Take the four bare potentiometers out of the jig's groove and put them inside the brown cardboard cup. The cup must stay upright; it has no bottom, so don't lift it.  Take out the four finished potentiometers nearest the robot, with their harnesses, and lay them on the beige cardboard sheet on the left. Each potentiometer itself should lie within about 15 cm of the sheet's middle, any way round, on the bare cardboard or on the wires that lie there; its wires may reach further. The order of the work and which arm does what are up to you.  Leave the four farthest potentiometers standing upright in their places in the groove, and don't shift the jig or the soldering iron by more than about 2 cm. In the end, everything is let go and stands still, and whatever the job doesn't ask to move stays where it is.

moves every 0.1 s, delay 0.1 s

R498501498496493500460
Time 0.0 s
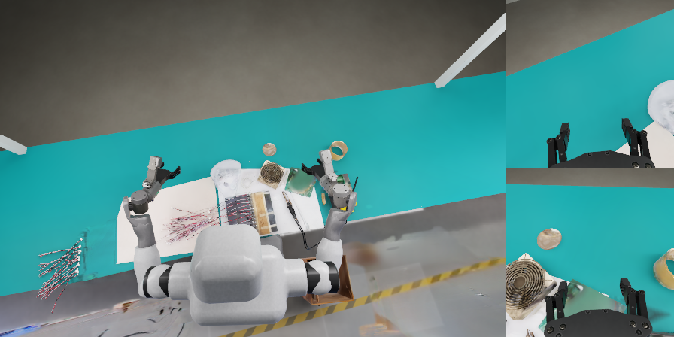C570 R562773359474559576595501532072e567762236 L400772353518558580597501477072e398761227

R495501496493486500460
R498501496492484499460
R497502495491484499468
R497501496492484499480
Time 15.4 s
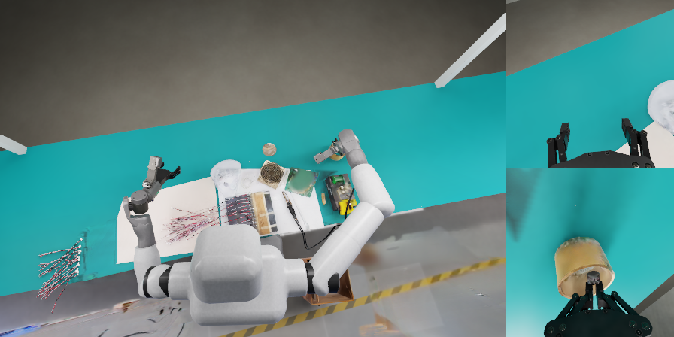C570 R603796386515593534447478582005e592696293 L400772353518558580597501477072e398761227

R503508502
R502508503
R502509503
R502508502
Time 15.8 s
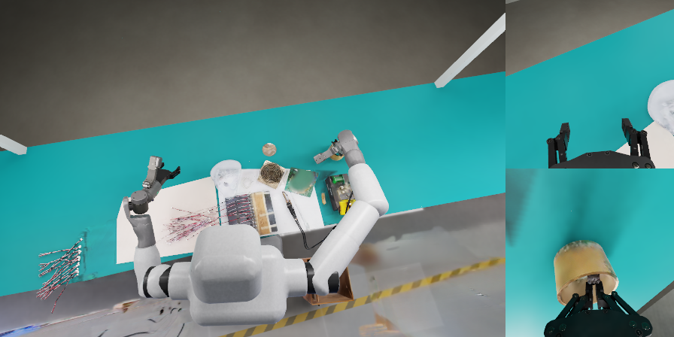C570 R604799387515593534447478582005e589699294 L400772353518558580597501477072e398761227

R502507502
R502506502
R502506502
R502506502
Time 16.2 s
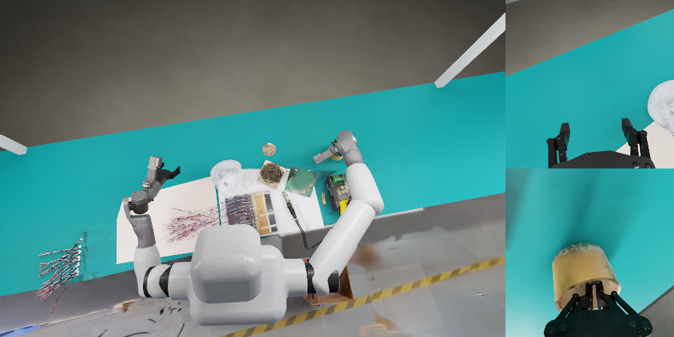C570 R605802388515593534447478582005e587702296 L400772353518558580597501477072e398761227

R501504501501500500514
R500501500501500500505
hold
R503499500
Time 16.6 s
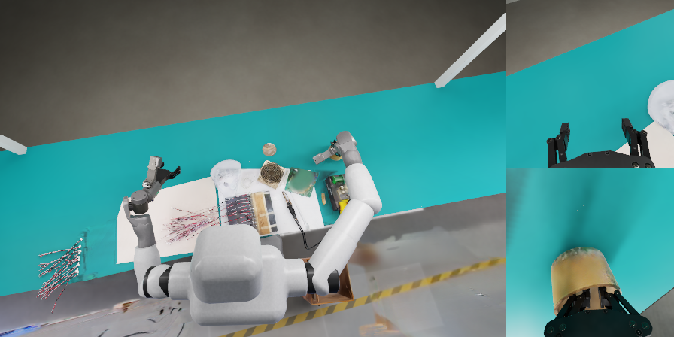C570 R604803388514593535447478582010e587703296 L400772353518558580597501477072e398761227

R503499500
R503499500
R502499500
hold
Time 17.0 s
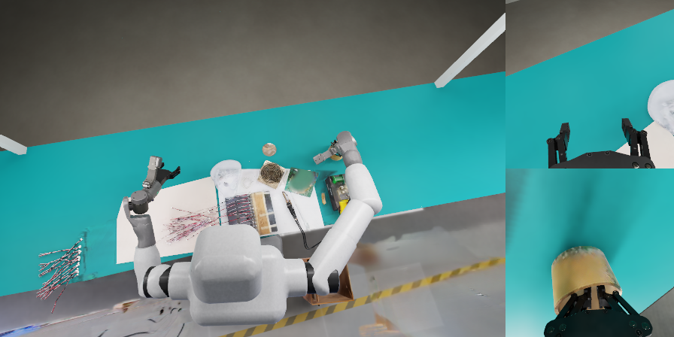C570 R605803388515593535447478582008e587702296 L400772353518558580597501477072e398761227

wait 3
R498486495
R495473490
R491459486
R487452482499500501500
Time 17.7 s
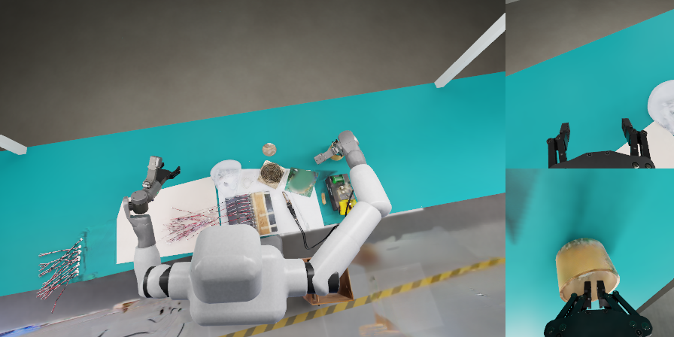C570 R604796385515593534447478582008e592697292 L400772353518558580597501477072e398761227

R480465479499501502500
R475481478499502502500
R472491475497501502500
R482494484e509500488
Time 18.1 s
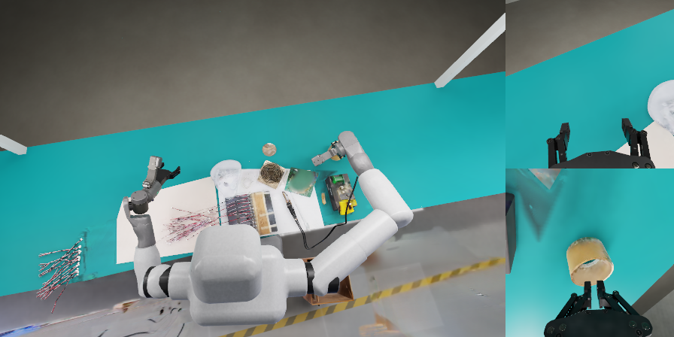C570 R597784376515594532450479584008e600688284 L400772353518558580597501477072e398761227

R481498484499501501500e508503489
R475502478498503502500
R469503474497502503500
R479500483498501502500
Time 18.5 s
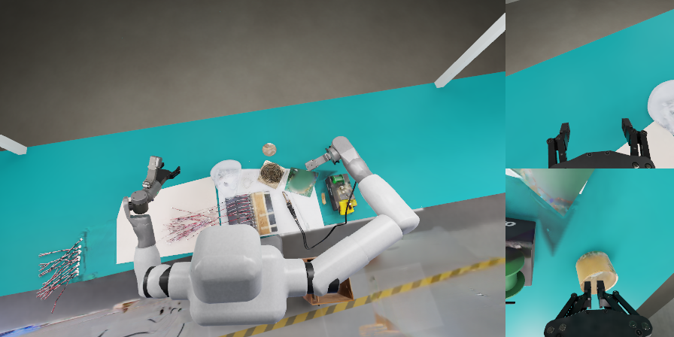C570 R589783368514595529452481586008e603688279 L400772353518558580597501477072e398761227

R479500483498501502500
R475501479498503502500
R471502475497502502500
R479501482
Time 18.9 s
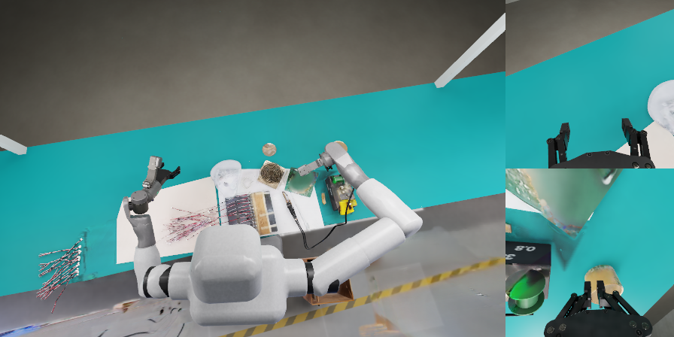C570 R580783359513596526456482588008e605688277 L400772353518558580597501477072e398761227

R479501483498501502500
R475502478497503502500
R471502475497502502500
R480501483
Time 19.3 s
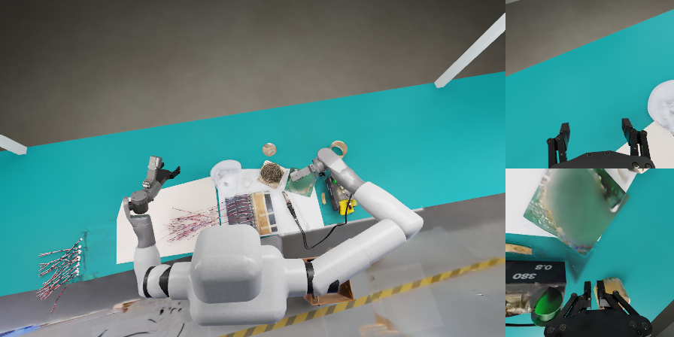C570 R571784351511597522459484590008e605688276 L400772353518558580597501477072e398761227

R480501482498502502500
R475502478497503502500
R470502474497502502500
R479502481
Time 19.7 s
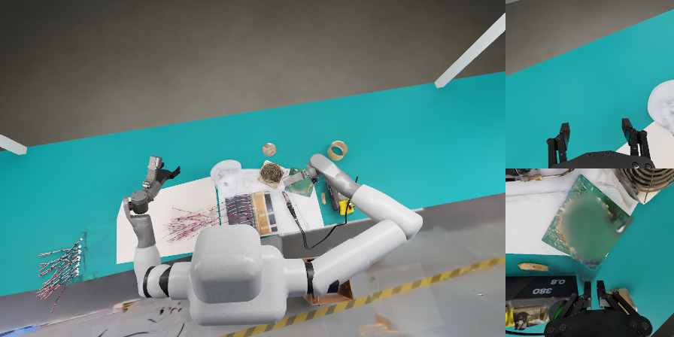C570 R563784343510598519463486592008e605688276 L400772353518558580597501477072e398761227

R479503481497501501500
R475503477497502502500
R470503474497501502500
R479502482
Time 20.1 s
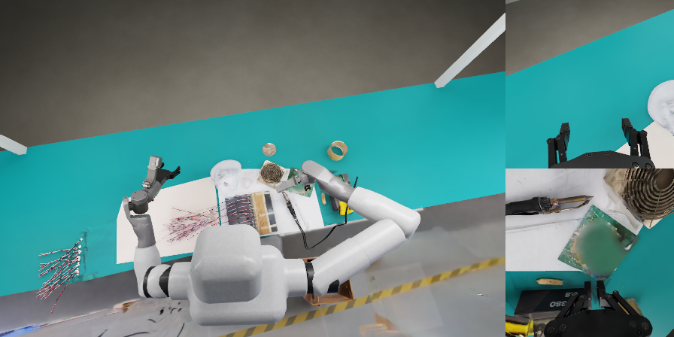C570 R554785334509598516466488593008e605688277 L400772353518558580597501477072e398761227

R478502481498501502500
R474503477497502502500
R470503473496501502500
R479502481497501501500
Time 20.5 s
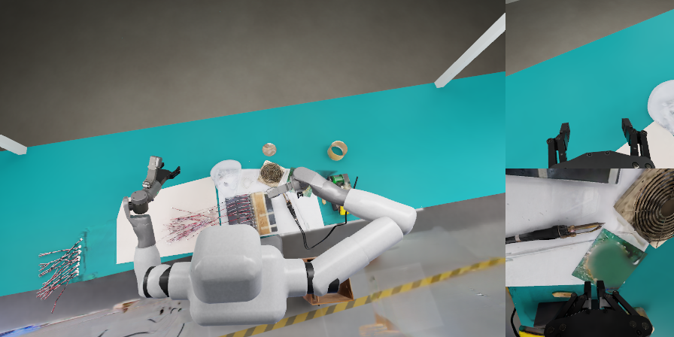C570 R545785326507599513469490595008e603689279 L400772353518558580597501477072e398761227

R480502481498501501500
R475502477498502502500
R470503472496501503500
R479503481497500502500
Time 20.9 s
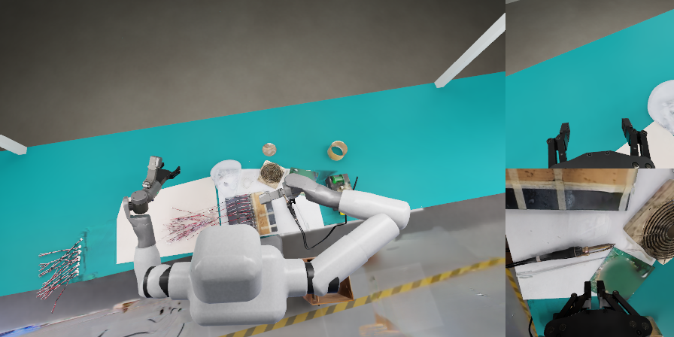C570 R536786318505599510473492596008e601690283 L400772353518558580597501477072e398761227

R480502481498501501500
R475502476497502501500
R470503472496501502500
R479502481498501502500
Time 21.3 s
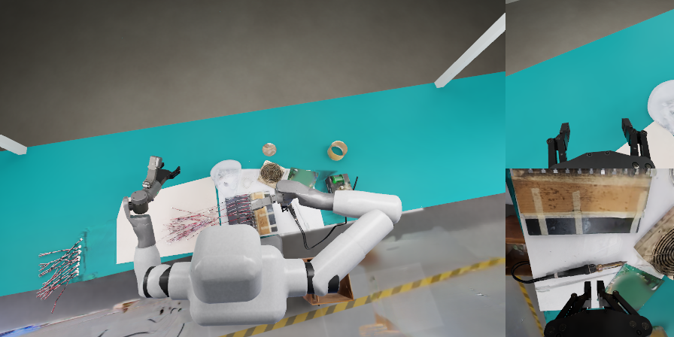C570 R528786309504600506476495597008e597693287 L400772353518558580597501477072e398761227

R480503480498501502500
R475504476497502502500
R470505471496501502500
R483502484e474473523
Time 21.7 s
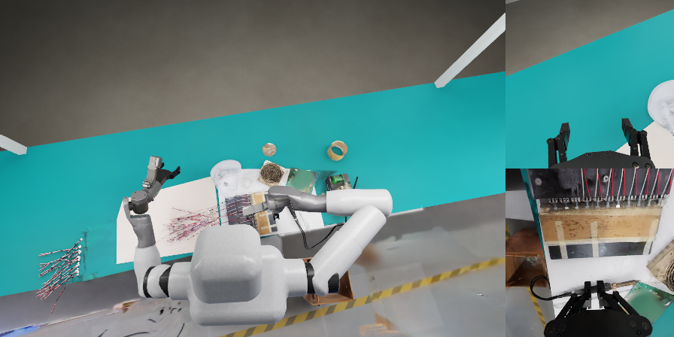C570 R518788300500600502480498598008e592695292 L400772353518558580597501477072e398761227

R484504483500500499500e472480522
R478507479499500500500
R476509475
R483507481e476499515
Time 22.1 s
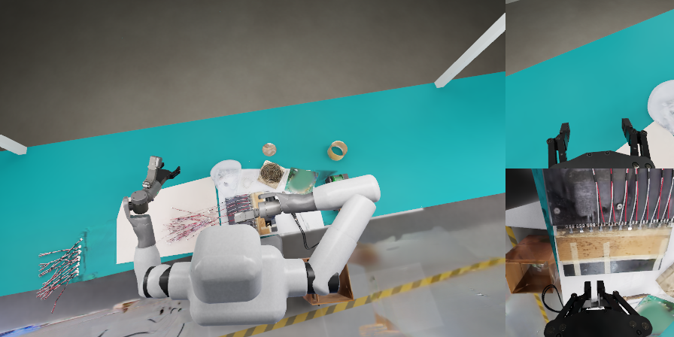C570 R510790293500600501481499598008e581689300 L400772353518558580597501477072e398761227

R487514485e479506513
R488520487
R488521483
R490517486e480507509
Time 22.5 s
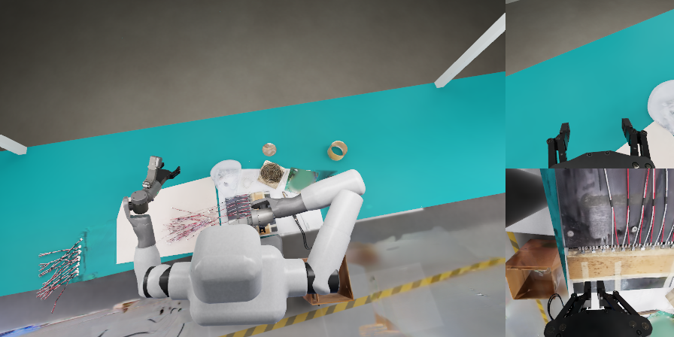C570 R504796287500600502481498598008e572692305 L400772353518558580597501477072e398761227

R495515491e481496508
R501514498
R502512499
R501510497e486491505
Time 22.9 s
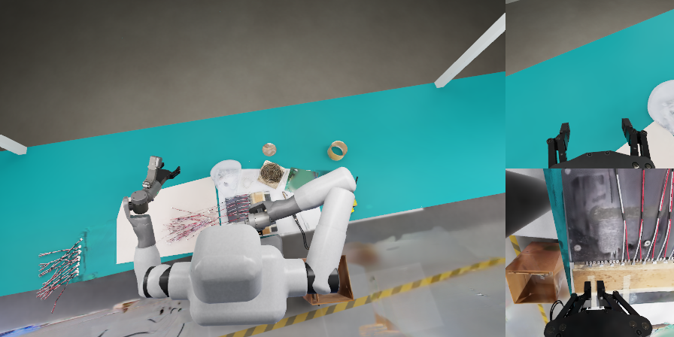C570 R502801285500600501480499598008e566694307 L400772353518558580597501477072e398761227

R501508497e483485506
R503507501
R503507500
R501507498e490495503
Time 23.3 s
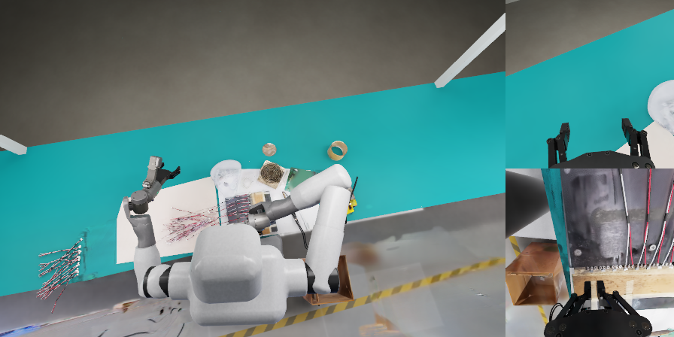C570 R502804285500600501480499598008e562691309 L400772353518558580597501477072e398761227

R501506497e489494503
R502503500
R502502500
R501501499
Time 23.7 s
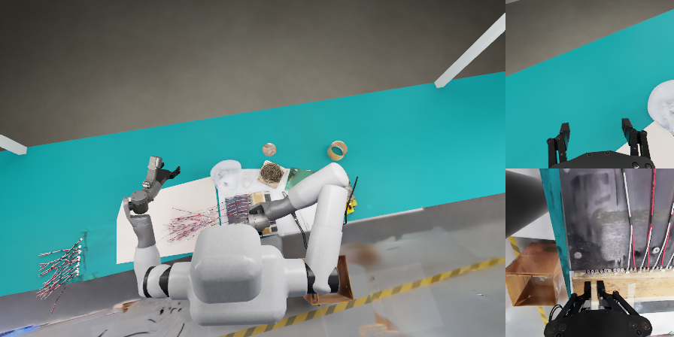C570 R502806285500600501480499598008e560690309 L400772353518558580597501477072e398761227

R501501498
R501501498
R501500498
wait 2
R501504499
R501507499
R501508499
R500507500
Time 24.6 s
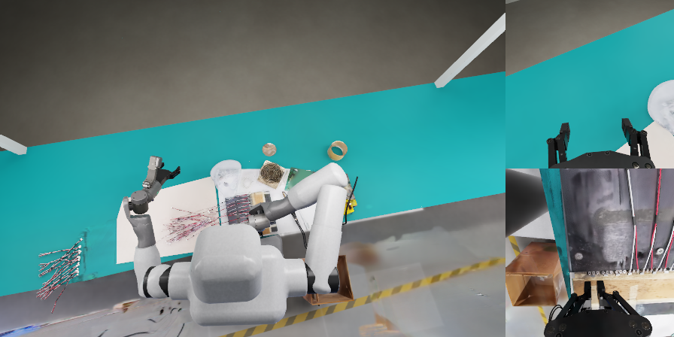C570 R502808284500600500480500598008e559691309 L400772353518558580597501477072e398761227

R499507500
R498506500
R498506500
R498503500500501500491
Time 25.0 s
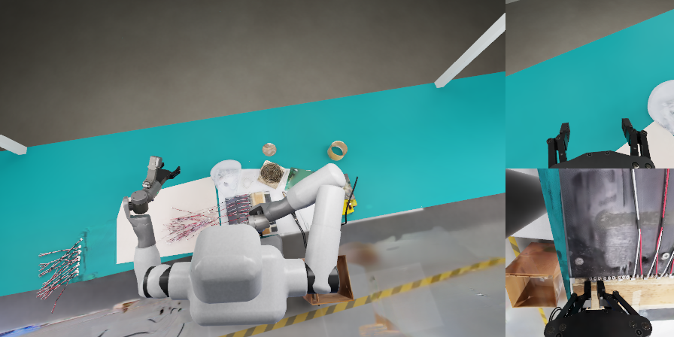C570 R502810284500600500480500598008e558693310 L400772353518558580597501477072e398761227

R499501500500501500491
hold
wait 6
R500486500
R500471500
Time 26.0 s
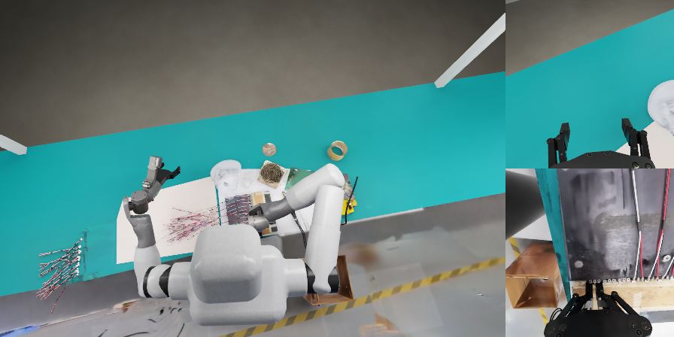C570 R502810284500600500481500598005e559692309 L400772353518558580597501477072e398761227

R503456504
R507448509
R515461518503501500496
R521476523504502500496e518462483
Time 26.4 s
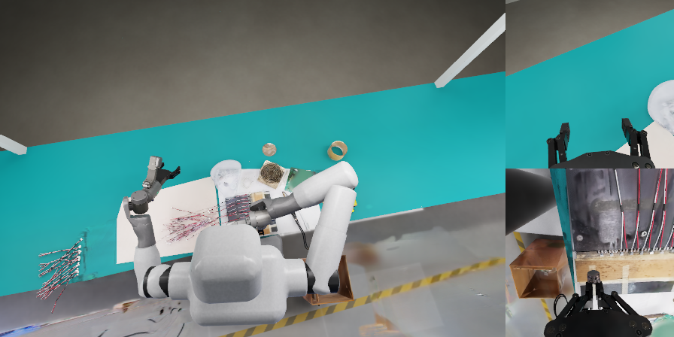C570 R504794286500600500481500598005e565680306 L400772353518558580597501477072e398761227

R526483523503502499496e517465482
R518489517
R518494517502502500496
R524496520502502500496
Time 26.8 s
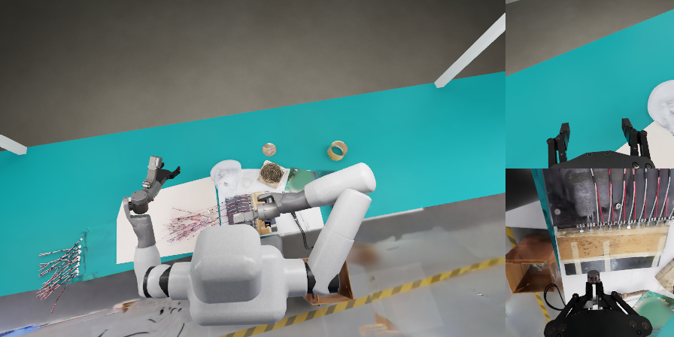C570 R511787294501600503483497598005e572670301 L400772353518558580597501477072e398761227

R529495525503504499496
R520496517502503499496
R520498517502502499496
R525499521502502499496e523505486
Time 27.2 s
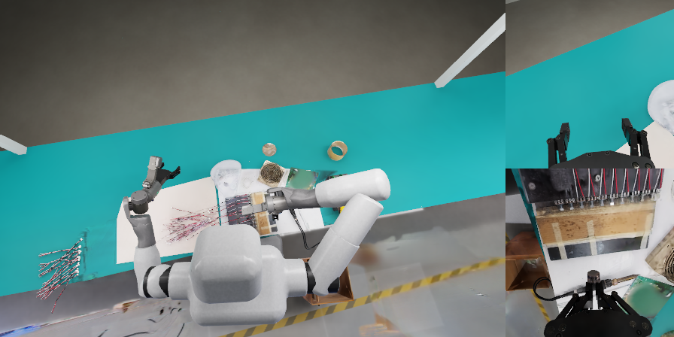C570 R520786302501600506486494599005e579666295 L400772353518558580597501477072e398761227

R529498525503504499496e528509483
R518500515502504500496
R518500515
R524499521502502499496
